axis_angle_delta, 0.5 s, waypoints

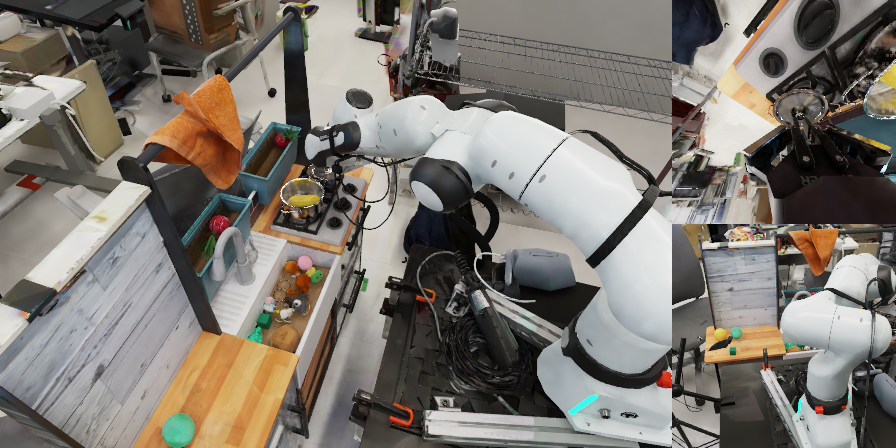R 690 -522 93, 38 -28 -88, 59 81 0, 16. Camera 279 460 926, 25 -65 -72, -93 -36 0

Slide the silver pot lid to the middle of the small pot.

position: 0.9 0.3 0.9; rotation: 0.04 0.00 -1.00 0.5; gripper: 0.0
